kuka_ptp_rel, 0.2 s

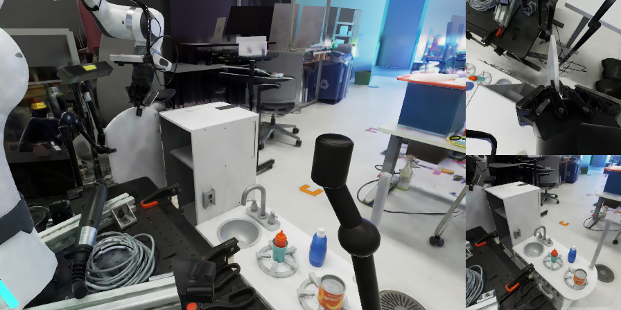R joints 52 44 -2 -78 9 97 17, 372 500 412, -36 -22 -91, -51 86 0, 13. Camera 126 -460 677, 51 75 -42, 83 -56 0

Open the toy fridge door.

PTP_REL {A1 0.08, A2 0.09, A3 -0.12, A4 0.25, A5 0.26, A6 -0.06, A7 -0.10}
GRIP(53.6)
